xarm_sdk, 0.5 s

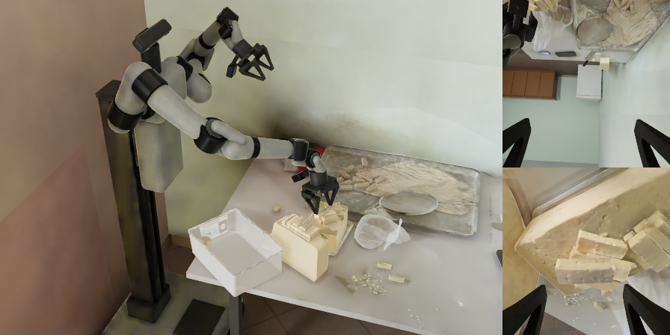R 551 30 143, 23 -12 -97, 48 88 1, 66. L 274 254 478, 78 -1 -63, -1 100 -3, 89. Camera 849 -1448 1317, -29 77 -56, 94 35 0
right.set_servo_cartesian([551.4, 30.5, 142.6, 179.7, 14.9, 151.5])
right.set_gripper_position(619)
left.set_servo_cartesian([274.2, 253.6, 477.8, -176.9, 50.9, -176.8])
left.set_gripper_position(843)

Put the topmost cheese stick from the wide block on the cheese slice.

right.set_servo_cartesian([551.1, 31.4, 127.3, 179.8, 14.8, 152.3])
